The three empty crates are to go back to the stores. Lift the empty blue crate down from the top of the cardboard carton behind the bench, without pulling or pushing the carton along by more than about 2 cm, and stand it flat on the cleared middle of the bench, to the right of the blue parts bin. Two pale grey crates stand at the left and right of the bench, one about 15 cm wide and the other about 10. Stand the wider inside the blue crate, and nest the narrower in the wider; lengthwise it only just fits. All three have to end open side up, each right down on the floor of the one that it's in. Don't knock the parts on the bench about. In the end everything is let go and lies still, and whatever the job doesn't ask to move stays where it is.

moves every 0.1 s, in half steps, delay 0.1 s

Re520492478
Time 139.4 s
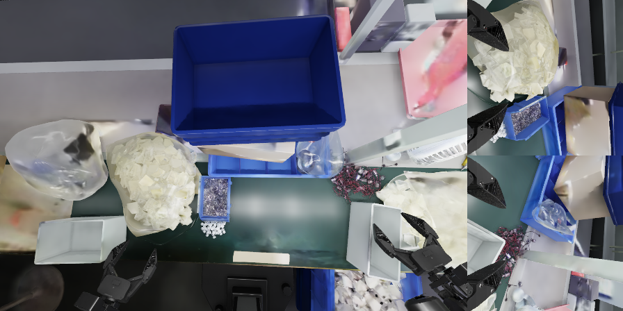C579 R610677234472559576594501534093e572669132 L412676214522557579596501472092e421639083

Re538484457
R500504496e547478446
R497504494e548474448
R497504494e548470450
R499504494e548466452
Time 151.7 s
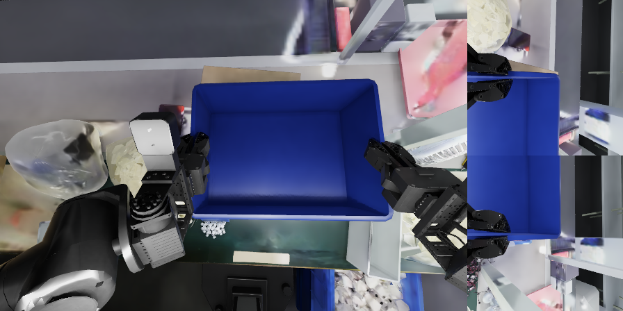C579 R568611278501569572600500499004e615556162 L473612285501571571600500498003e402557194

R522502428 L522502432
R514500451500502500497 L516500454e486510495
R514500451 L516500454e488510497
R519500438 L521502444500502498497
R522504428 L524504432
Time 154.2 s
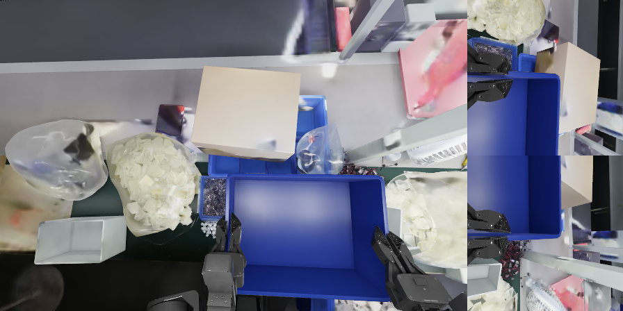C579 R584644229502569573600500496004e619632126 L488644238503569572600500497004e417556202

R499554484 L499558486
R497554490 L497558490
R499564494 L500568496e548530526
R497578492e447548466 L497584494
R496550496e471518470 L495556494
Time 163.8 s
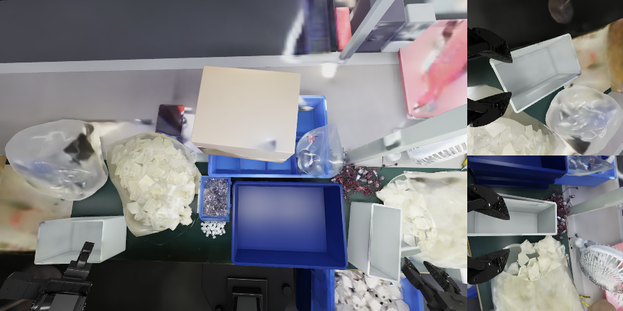C579 R629679199510585552598500481055e609614090 L357677202448582524539498592054e377555140

L452500476500476498500
L454500478500476498500e489520471
L452502474498474498500e487526467
L452502476500474498500
L473500488500486500500
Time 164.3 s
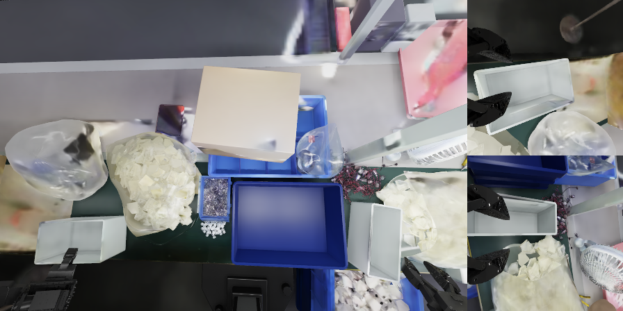C579 R629679199510585552598500481055e609614090 L345678194446584510517499599054e375559135

L477500490500490500500
L477500488500488500500e492522475
L473498486500486500500e491526471
L481502492502490498500
L483500493500492500500
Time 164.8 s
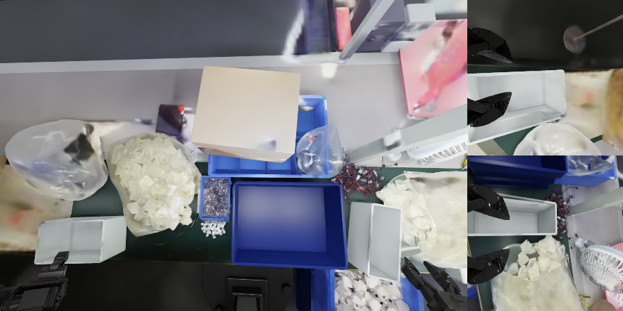C579 R629679199510585552598500481055e609614090 L340678191446584503506500600054e373563131

L485500493500494500500
L488500495500494500500e494520480
L490498495e494524476
L492502499502494498500
L490500497502494500500
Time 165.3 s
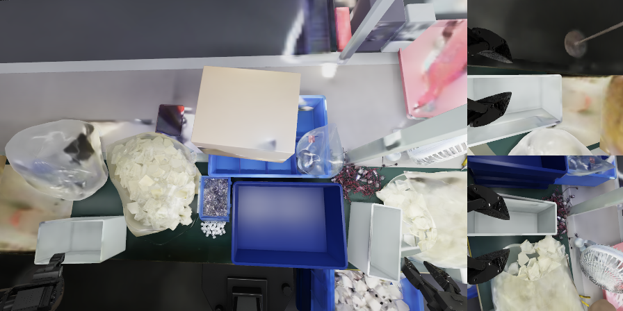C579 R629679199510585552598500481055e609614090 L337679189446584501501500600054e373566128

L490498497
L496500496
Le497512490
Le497512490
hold
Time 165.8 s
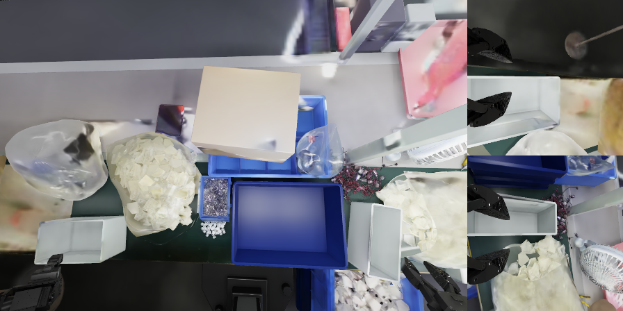C579 R629679199510585552598500481055e609614090 L336679189446584500499500600054e372567126

hold
hold
hold
R503526514500500500481 L488526501500498500481
R504554528500500500481 L478554502500498500481
R503570530498500502485 L476570496498500498485
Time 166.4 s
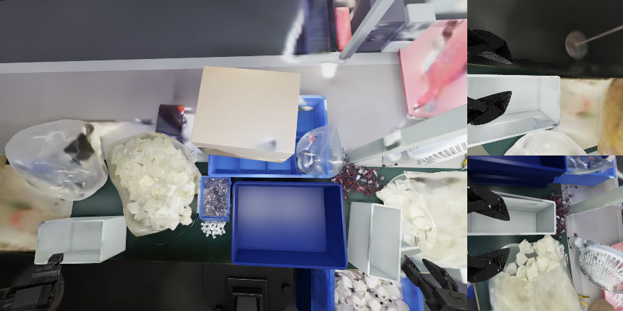C579 R630681201511584553598499481047e610615092 L334682189446584500498499600046e371570127

R502570528498500502494 L475570492498500498494
R505570530 L473570494
R500566526 L475566494
R499542516 L483542493
R498518504500500500464 L494516495498498500464
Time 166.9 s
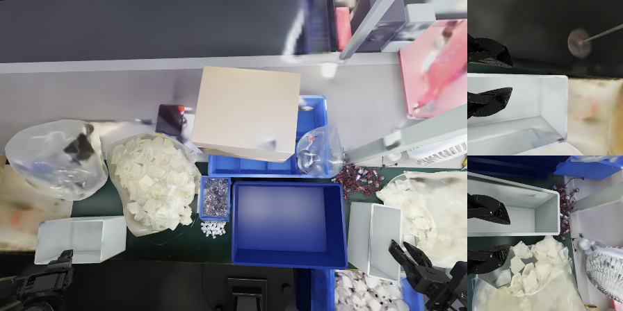C579 R630697209510585552598500481037e614619098 L328698189447585500499499600036e367579134

R502504502500500500464 L498504498498498500464
R500502500500500500473 L500502500500500500473
R502502500500500500492 L500500500500500500492
hold
hold
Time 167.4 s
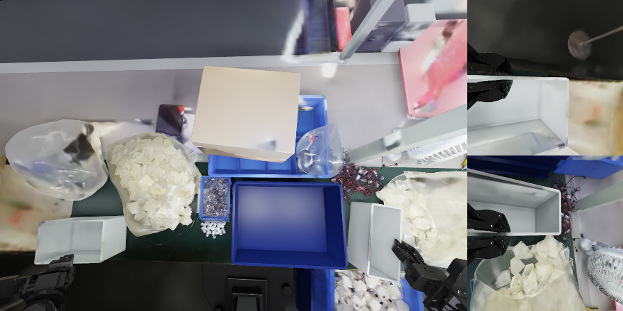C579 R631698209510585552598500481005e614619099 L328699188447585499498500600005e367579134

hold
R498456500 L500454500
R498410500 L500410500
R505422512 L493424507
R516460517506500495496 L487460517506500505496e506492479
R508492503 L497492506e499506490
R504494504e498508500 L498498502
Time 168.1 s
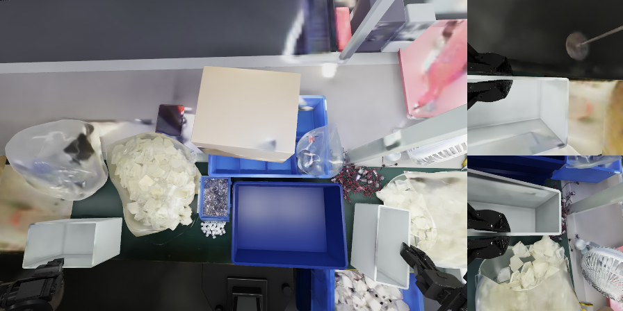C579 R630688208509585551598500481005e615617099 L328689188447585498498501600004e369574129

R505492506e498508500 L494494505
R505490510 L495492506
R503494506 L495494506
R502496502 L496496504
L498496502
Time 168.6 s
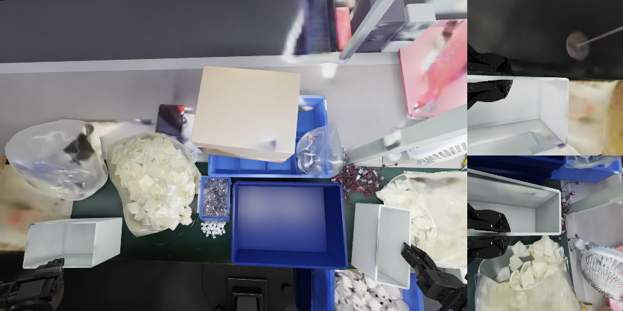C579 R631688209510585551598500481005e614618099 L328688188447585498498500600004e369574129

hold
hold
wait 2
R500454502 L499452506500504500496
R500408504 L499404512500508500496
R505376516 L492374519504508502496
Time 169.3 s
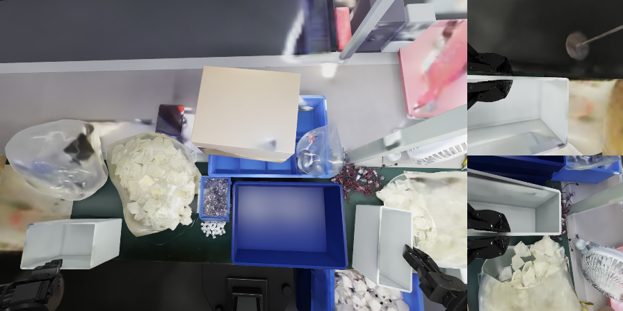C579 R630683208509586550598501481005e615617100 L329683188448585499500501600004e371571126

R511374513 L492372521504508500496
R507390511502492498496 L508384527502518500496
R503404516502482498496e524442522 L517392539502528502496
R500440520502470500496e520458522 L534430545502534502496e519496462
R498470518500464498496 L544462544502538500496e508508471
